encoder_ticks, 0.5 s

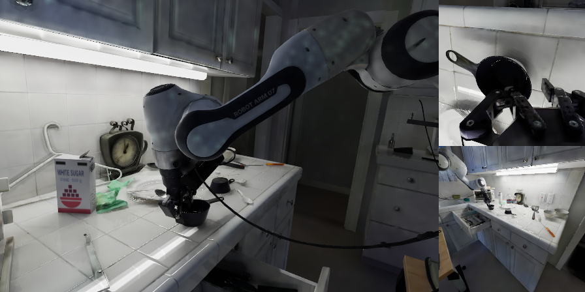R joints 12 41 11 -83 -27 115 28, 671 189 43, 2 -30 -95, -13 95 -30, 40. Camera 265 663 371, 53 -82 -21, -83 -55 6
2189,2514,2175,1108,1741,3360,2371,40

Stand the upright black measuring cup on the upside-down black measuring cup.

2185,2509,2175,1089,1735,3385,2373,0
